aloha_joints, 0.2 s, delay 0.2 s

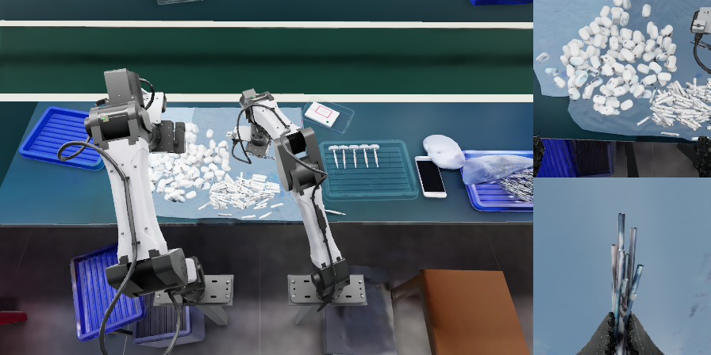R joints 23 142 121 -68 0 -52, 442 5 14, 0 1 -100, 96 -28 0, 9. L joints 13 77 99 -84 5 10, 274 232 322, 48 3 -87, 3 -100 -1, 94. Camera -173 -8 945, 49 -1 -87, 0 -100 1
[0.229, 1.340, 1.737, -1.465, 0.093, 0.177, 1.00, 0.395, 2.472, 2.104, -1.190, -0.002, -0.906, 0.10]

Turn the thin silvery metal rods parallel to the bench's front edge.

[0.229, 1.340, 1.737, -1.465, 0.093, 0.177, 1.00, 0.383, 2.457, 2.081, -1.202, -0.001, -1.177, 0.07]
